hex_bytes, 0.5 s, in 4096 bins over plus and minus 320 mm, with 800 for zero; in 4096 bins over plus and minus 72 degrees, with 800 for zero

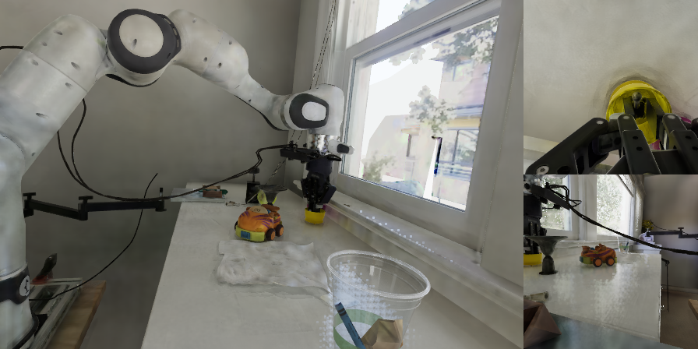R 167 199 795, 0 100 0, -45 0 89, 19. Camera 232, 1 13 99, 100 -8 0

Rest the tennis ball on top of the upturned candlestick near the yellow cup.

8007FD802800800800CA5
